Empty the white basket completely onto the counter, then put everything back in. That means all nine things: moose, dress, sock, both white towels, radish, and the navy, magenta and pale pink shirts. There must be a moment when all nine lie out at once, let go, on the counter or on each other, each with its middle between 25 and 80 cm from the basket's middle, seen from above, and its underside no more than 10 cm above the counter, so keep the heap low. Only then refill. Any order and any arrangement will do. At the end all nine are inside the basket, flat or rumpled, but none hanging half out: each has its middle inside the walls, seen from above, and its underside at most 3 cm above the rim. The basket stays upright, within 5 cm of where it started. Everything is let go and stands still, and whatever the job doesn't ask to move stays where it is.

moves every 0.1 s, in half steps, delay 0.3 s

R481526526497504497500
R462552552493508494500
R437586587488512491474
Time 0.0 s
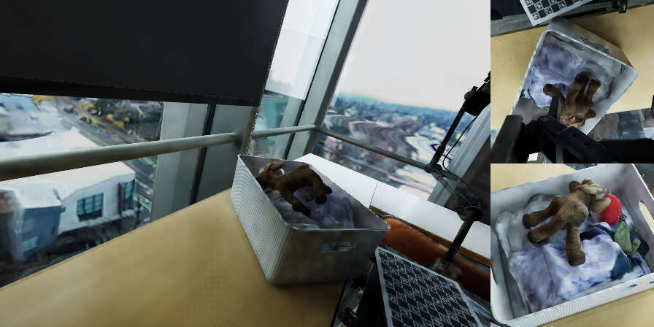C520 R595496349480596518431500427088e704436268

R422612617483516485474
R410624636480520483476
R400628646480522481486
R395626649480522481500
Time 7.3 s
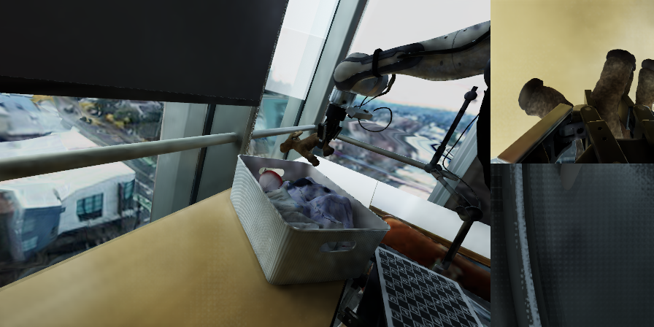C520 R595555483499600503423501437028e637469370

R476582513501492502490
R476560513503492505490
R476544513503494505490
R479518511503494505535
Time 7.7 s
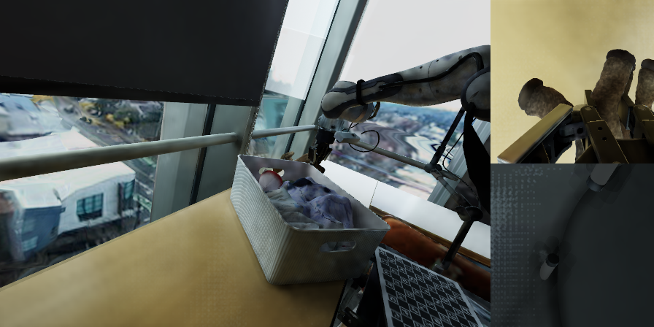C520 R595577483500600502424501435027e635480373

R479502509501494504536
R480496505501494502536
R480490505501494502527
R480488505501494502518
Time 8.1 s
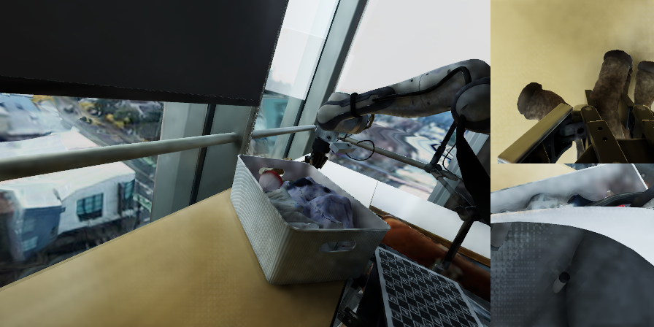C520 R594586483499600503424502435031e635485374

R480486505501494502509
R483490504
R487494501
R492500498
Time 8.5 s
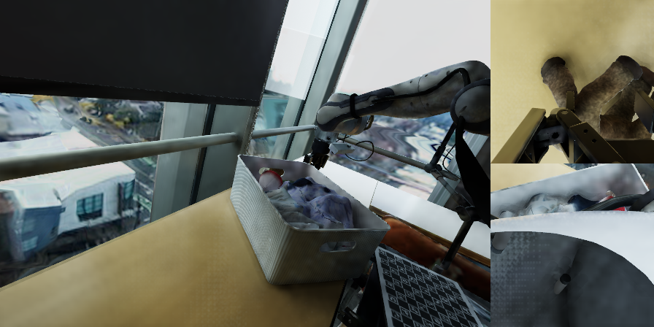C520 R594586484499600504424502435063e635486374

R497502495
R500502494
R500502494
R501500496
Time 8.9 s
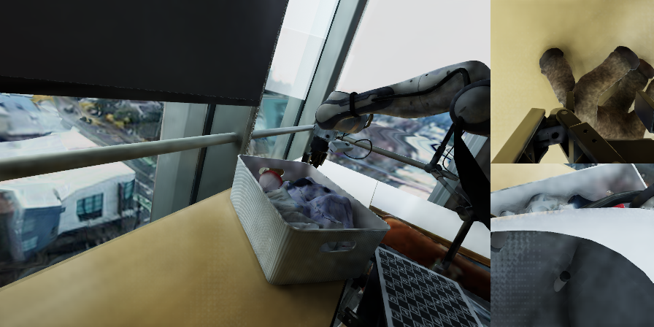C520 R592585485498600505426502433063e634486374

hold
hold
hold
hold
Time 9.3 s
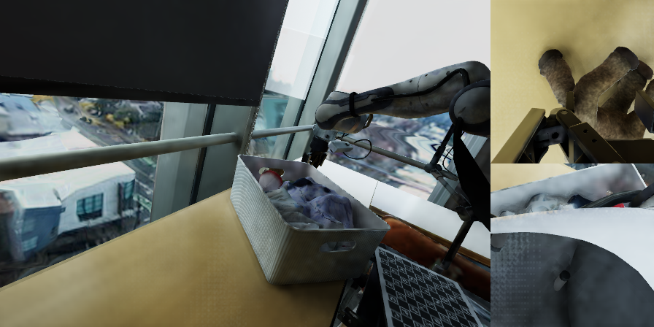C520 R592585484498600504426501433063e634487374

R502462499
R502426499
R501384471498512500500
R499350444498526500500
R499350397496546499484
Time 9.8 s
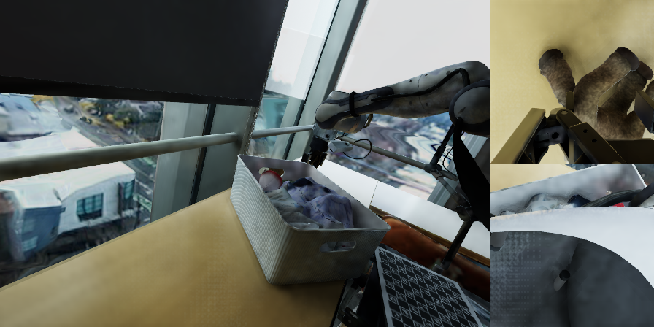C520 R591584485498600504426501433063e634485374

R499362354494560499484
R502390317492570498486
R508412296492574498500
R512438285494576500500
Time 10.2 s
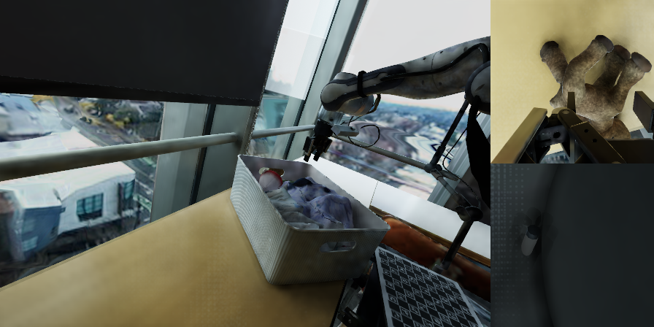C520 R588566482497600506418501442056e634473369

R516458277496576501500
R517474275498576501500
R515484275500576502500
R513490281500574502500
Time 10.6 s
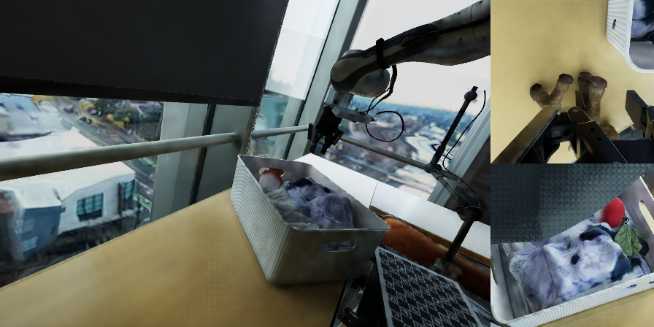C520 R584552459500600502404500473046e633450355

R513492289500572500500
R517494315502562500500
R519494340504554499500
R522496380504542499500
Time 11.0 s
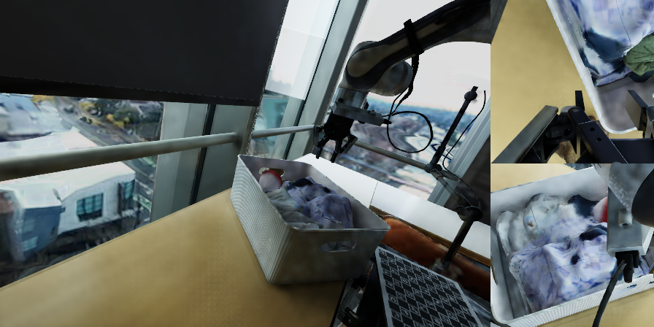C520 R582551431500600499400500510046e636435338

R523498409506532500500
R522498444506520500500
R521498466506512500500
R518496478506506500500
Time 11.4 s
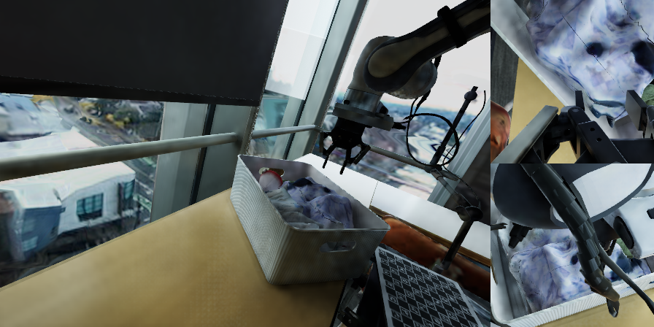C520 R581551411500600498406501535046e641428328

R514496485506504500500
R514496487506504500500
R514496487506504500500
R512496484
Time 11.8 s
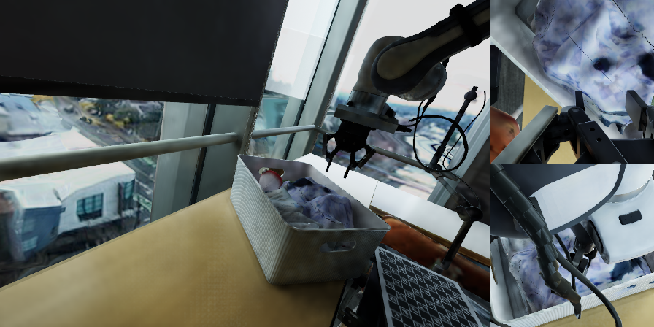C520 R582551407500600498408501540046e643426325

R508496485
R504496491
R501498496
hold
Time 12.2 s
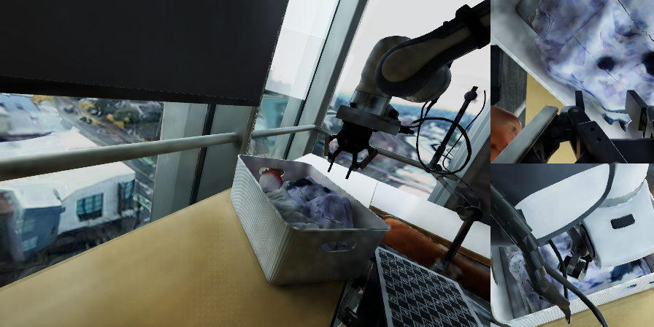C520 R583551406500600500409500541046e645425324

R497502503
R497504503
R497504503
R497504505
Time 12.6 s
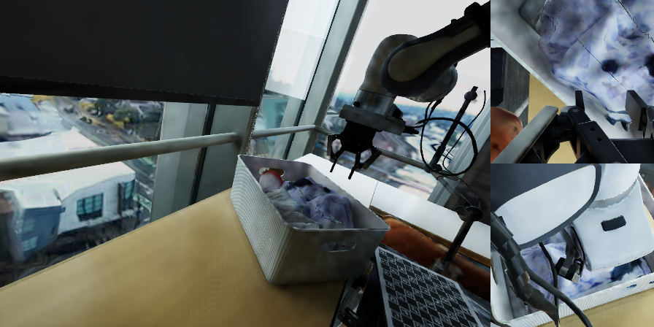C520 R584550404500600501409499542046e646425322

R497504505
R499502506
R499502506
R499502506
R499502506
R499502506
R499500506
R499500504
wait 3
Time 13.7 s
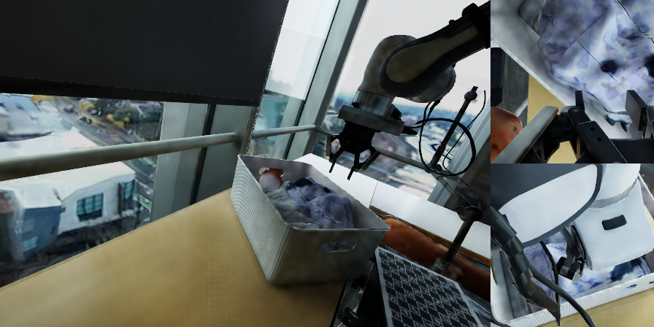C520 R583551405500600501409500541046e646425323

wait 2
R498528501
R497558503
R497578505
R497588503
R496572499
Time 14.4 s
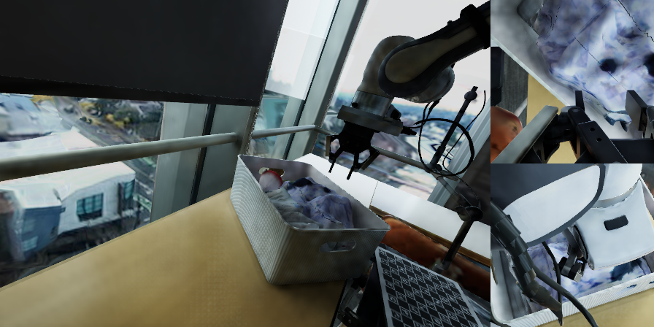C520 R583552405500600501409500542046e645425324

R497552497
R497534497
R499526496
R498524493497498503460
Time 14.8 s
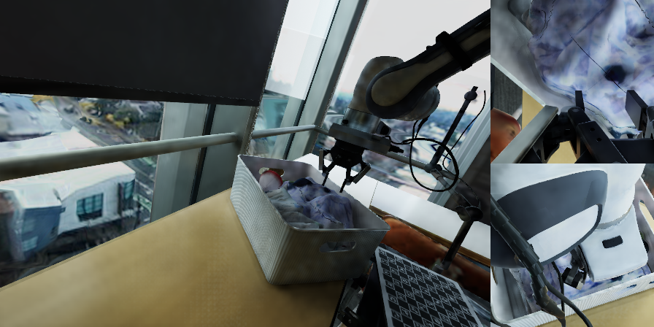C520 R583563406502600501409501542046e640429328

R498526493497496503460
R498526491497496503460
R503530488498496501466
R503530488496496501476
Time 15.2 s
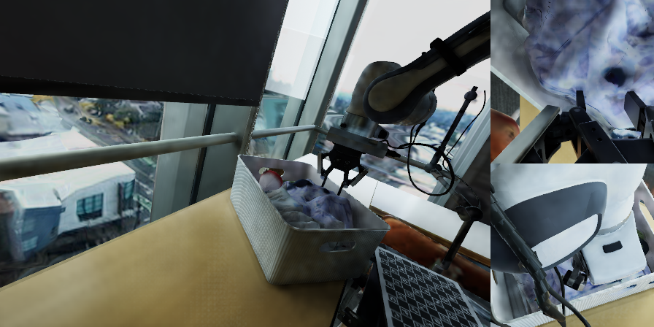C520 R583565407501600502410500543039e639429329

R503530488496496501486
R503528488496496501491
R503528488496496501491
R503526488496496501491
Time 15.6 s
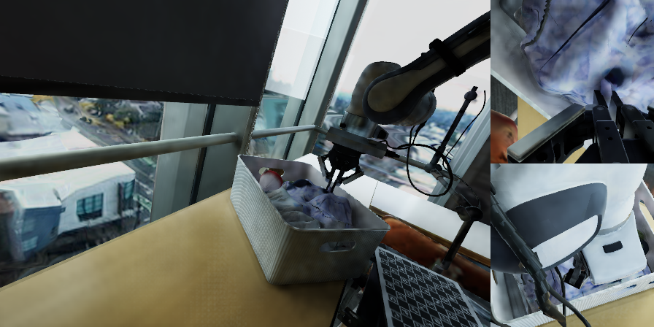C520 R582565407500600502410499543009e638430329

R503526488
R503526488
R503526488
R503526488
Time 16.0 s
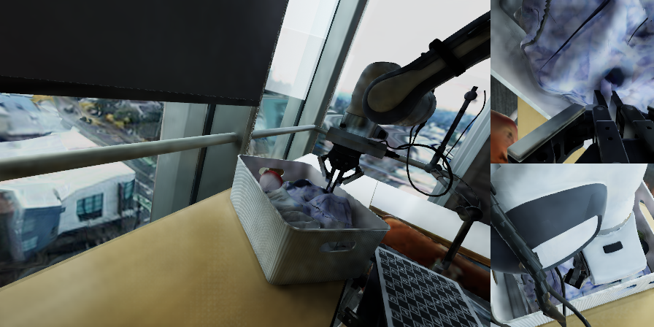C520 R582565407500600502410499543009e638430329

R503526488
R502500492
R501476494
R501426496
R500378498
R506334501
R514306501
R539304518
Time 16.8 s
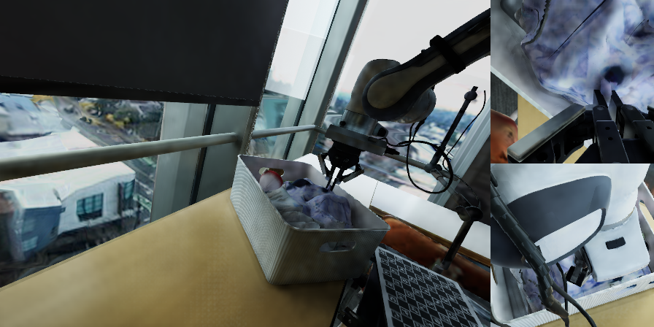C520 R582562408500600501410500543009e640429328

R558314531
R590358560500480500491
R611398583498458500491
R625456601498440500491
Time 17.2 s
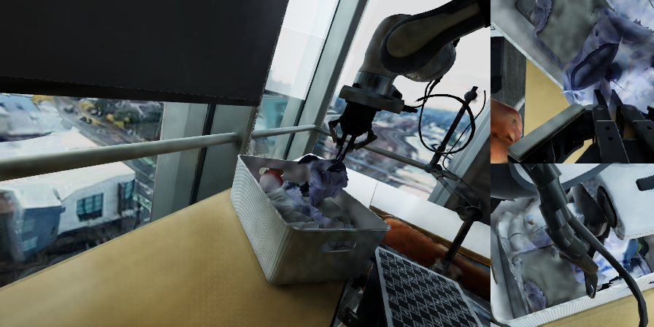C520 R582536411500600501409499542009e648424322

R631498611497428497491
R619546608497424497491
R604580604496420499491
R580614594496432501491
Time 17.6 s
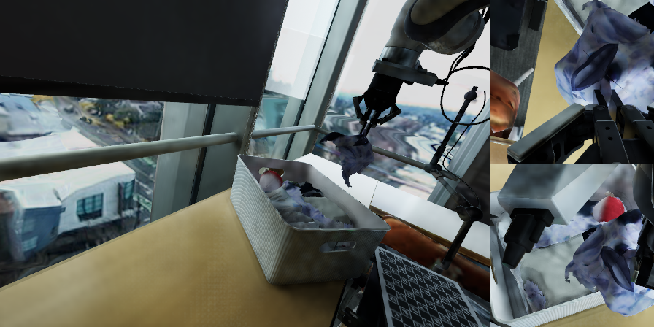C520 R599520423499600502403499526009e654423321

R565636588498442501491
R553652577500462502491
R546658571500476502491
R535662558500486502491
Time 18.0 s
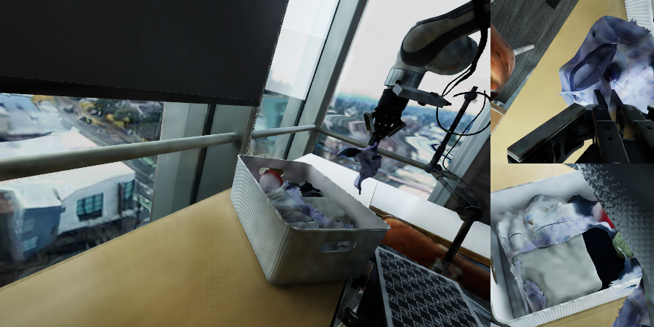C520 R617532438501600501400501491009e651426330

R526664552501490502491
R489650551501492504491
R458636551501494504491
R427608562503494505491
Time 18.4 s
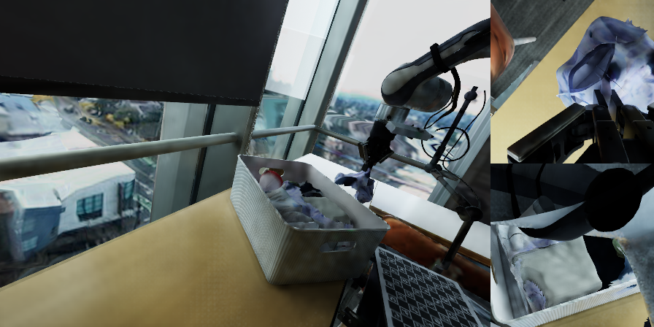C520 R626557446501600499402501481009e645435344

R407586574503494503491
R418576566503494503491
R436576558
R461568542
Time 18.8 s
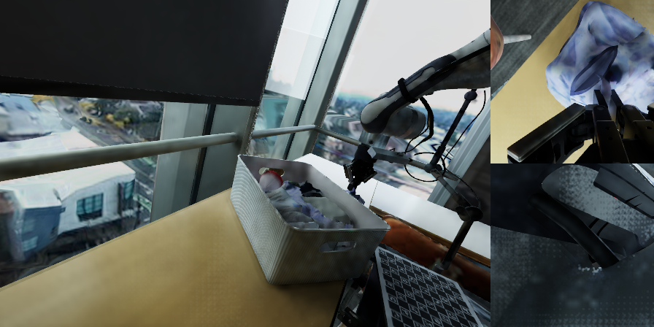C520 R622578451501600499402501479009e639447355

R478562530
R488538522501502502537
R494518517501502502537
R494500515503502503537
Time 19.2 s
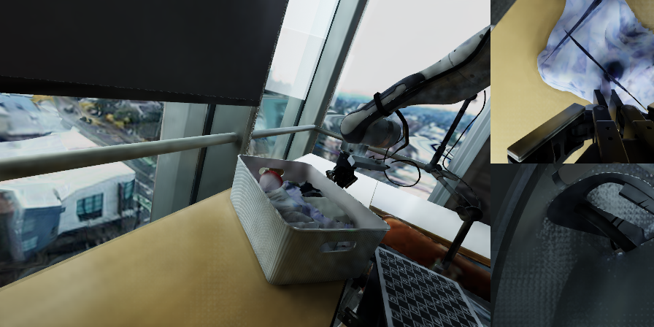C520 R613589457501600499403500477009e635457362

R493494513503502503527
R494494509503502503518
R494496507501502502509
R495498503
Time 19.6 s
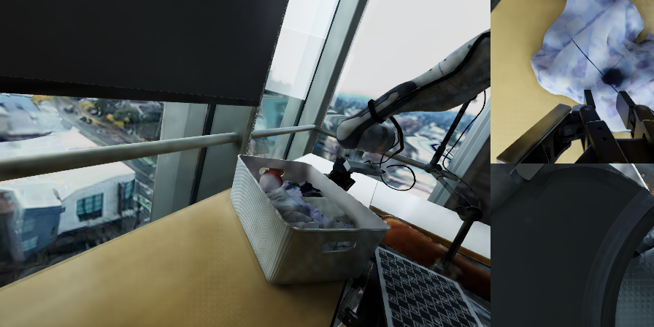C520 R613593459501600499403501477033e634461364

hold
hold
hold
hold
